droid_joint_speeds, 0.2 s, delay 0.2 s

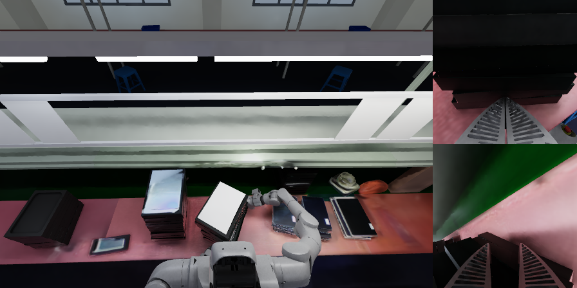R joints -10 -45 -66 -55 122 -54 1, 500 -107 50, 17 70 -69, -30 -63 -71, 49. L joints 106 27 23 -117 0 4 8, 221 47 38, 70 -37 -61, -47 -88 0, 0. Camera -83 55 1399, 66 -2 -75, -2 -100 1

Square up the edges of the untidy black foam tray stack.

[0.02, 0.02, 0.00, 0.03, -0.01, -0.02, 0.01, 0.58, 0.05, 0.02, -0.01, -0.02, 0.00, -0.01, 0.00, 1.00]
